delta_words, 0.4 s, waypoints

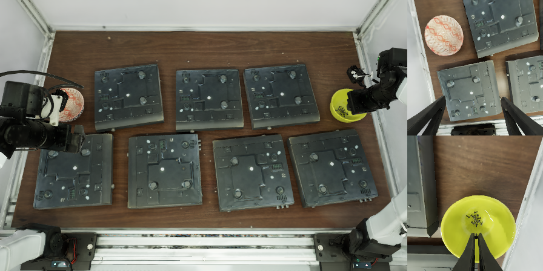R 458 802 407, -5 97 22, 98 0 18, 4. L -355 699 267, 4 95 32, 99 0 -14, 88. Camera 861, 0 93 36, 100 0 0

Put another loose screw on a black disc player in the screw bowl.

R right 1 down 18 away 7 tipaway 1 cw 2 close 4 L right 0 open 1
